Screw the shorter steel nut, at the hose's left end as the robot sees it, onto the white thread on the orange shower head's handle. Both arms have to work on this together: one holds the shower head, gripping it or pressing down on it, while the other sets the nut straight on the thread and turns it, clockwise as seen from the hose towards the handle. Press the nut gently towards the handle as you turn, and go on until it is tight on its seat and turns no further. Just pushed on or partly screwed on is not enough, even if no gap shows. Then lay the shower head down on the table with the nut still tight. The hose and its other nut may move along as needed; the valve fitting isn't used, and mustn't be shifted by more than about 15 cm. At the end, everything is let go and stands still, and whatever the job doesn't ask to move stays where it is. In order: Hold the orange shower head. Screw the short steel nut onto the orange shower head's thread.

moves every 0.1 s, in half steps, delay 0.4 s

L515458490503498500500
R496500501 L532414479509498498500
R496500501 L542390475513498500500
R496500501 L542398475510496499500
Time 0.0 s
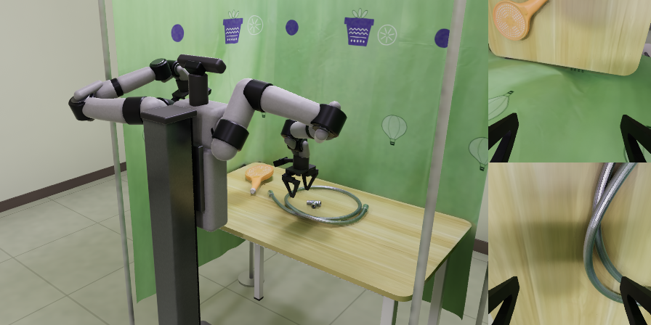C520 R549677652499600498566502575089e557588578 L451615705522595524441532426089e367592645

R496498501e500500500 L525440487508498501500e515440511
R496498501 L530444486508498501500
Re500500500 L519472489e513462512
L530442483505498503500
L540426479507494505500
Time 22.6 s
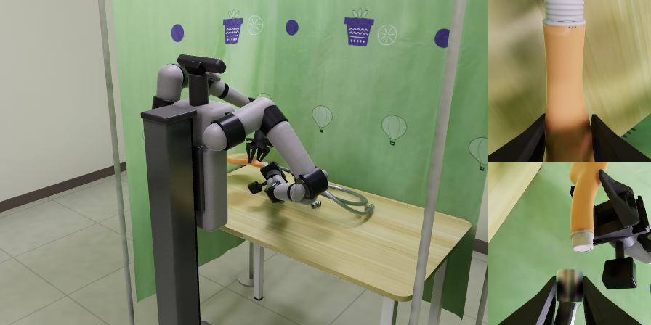C520 R528671708500497600444417498023e549639586 L509678731475588460418459461037e458585706

R498496501
R498494501
R497492500
R497496500
R500498500
R493496504
R488498505
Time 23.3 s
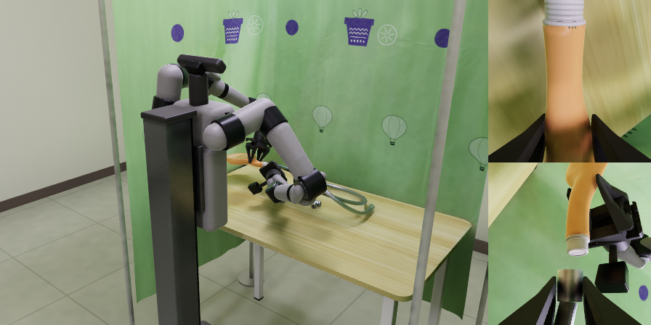C520 R527670709498496600440420495023e548640586 L509678731475588460418459460037e458585706

R487498506
R485496507
R487498503
R488502505
R491504505
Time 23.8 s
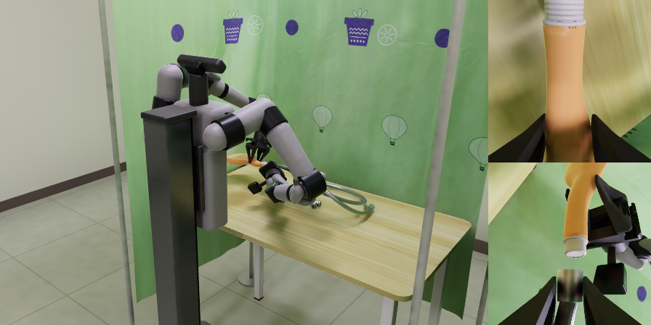C520 R526670709498495600439421495023e548640587 L509678731475588460418459460037e458585706

R488502507
R491506508e488516502
R491506508e488518502
R494504505
R494502508
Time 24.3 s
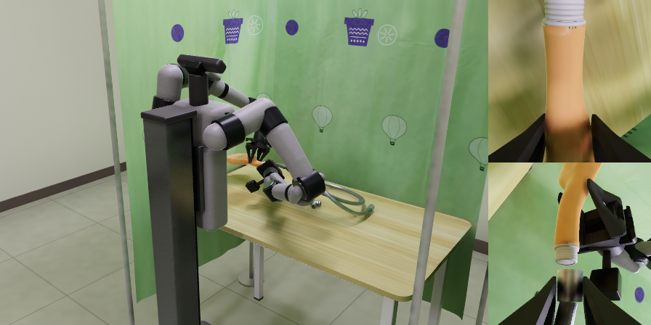C520 R524669711498494600439421494023e547641588 L509678731475588460418459460037e458585706

R495500509
R493500511
R493500511
R493498511
R495496507
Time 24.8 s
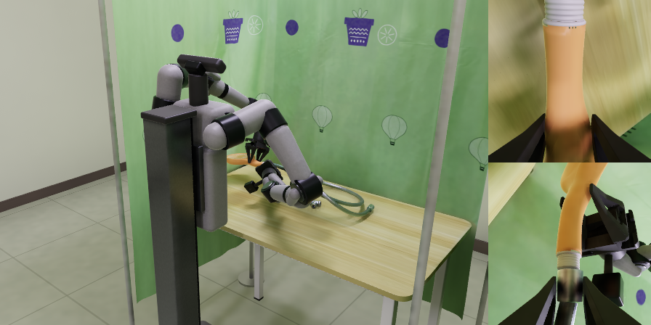C520 R523670712498495600440420495023e546644588 L508678732475588461418459460037e458585706

R497496505
R497498503
R495498504
R497498503
R497496503
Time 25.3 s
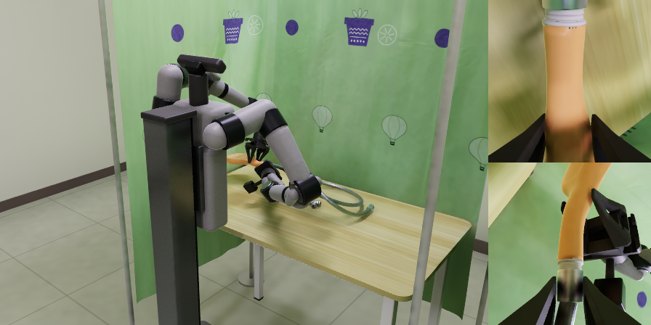C520 R522671714498495600440420495023e545645590 L508678732475589461418459460037e458585706

R497498503
hold
R497498503493506514490
R497498500485510526490
R497504500477514532490 L500500494
R496506498477514532490 L500500494
R496504498477514532490 L500500494
R495504497477514532490 L500500494
R495504497479514534490 L500500494
R495506497479514534490 L500500494
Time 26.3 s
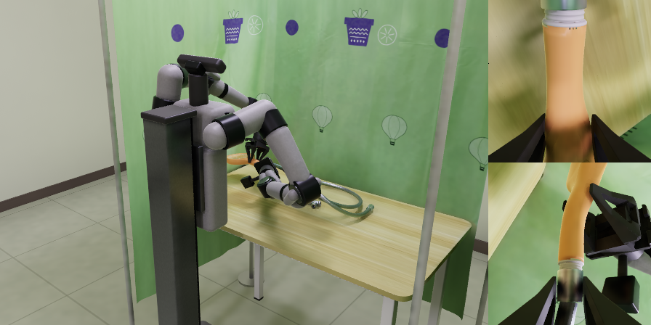C520 R522671715506506600453412508023e544645589 L508678733476589461418460459037e458585706

R493506498479514534490 L499500496
R494504500477514532490
R494504500477514532490
R494504500479514534490
R496504498479514534490e504496520
